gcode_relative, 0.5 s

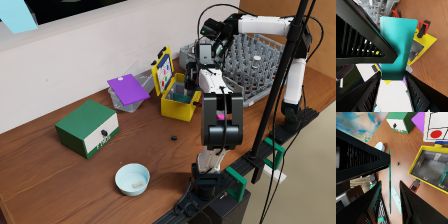R 301 -10 236, -8 77 -63, 73 -39 -56, 34. L 313 40 242, 72 -35 -59, -43 44 -79, 46. Camera -356 698 881, 58 -48 -66, -63 -77 0

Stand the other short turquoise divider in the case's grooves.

T1 G91 G1 X-0.5 Y1.3 Z-0.1 A0.1 B0.3 C-0.1 S0.0
T2 G91 G1 X0.0 Y0.0 Z0.0 A0.1 B0.0 C-0.2 S35.4
